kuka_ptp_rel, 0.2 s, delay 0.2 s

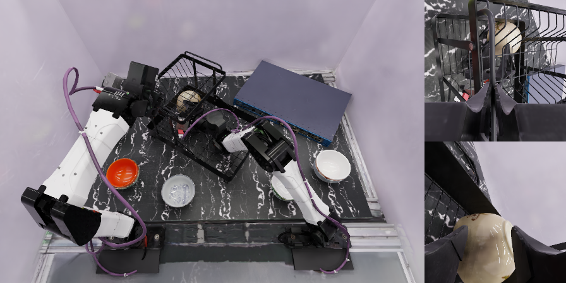R joints 42 149 92 60 -15 -60, 492 161 86, 54 84 5, 38 -30 88, 52. L joints -21 80 86 -55 -28 -78, 357 217 281, 71 23 -67, 68 -46 57, 6. Camera -126 25 850, 51 2 -86, 0 -100 -2

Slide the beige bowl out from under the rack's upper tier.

R: GRIP(50.7)
L: PTP_REL {A1 -0.19, A2 0.09, A3 0.08, A4 -0.09, A5 -0.39, A6 0.08}
L: GRIP(0.0)
